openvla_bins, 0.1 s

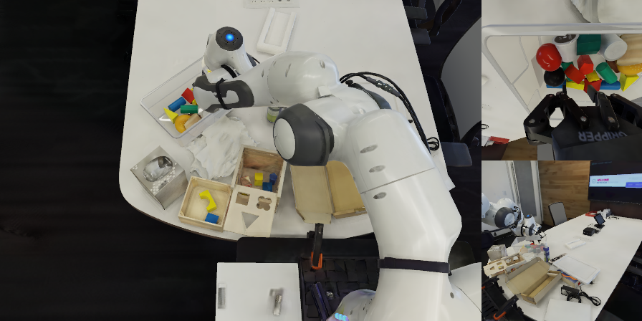R -116 -259 1162, -25 12 96, -73 62 -27, 50. Camera 1008, 1 -45 -89

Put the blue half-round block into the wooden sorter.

128 127 126 128 128 128 143
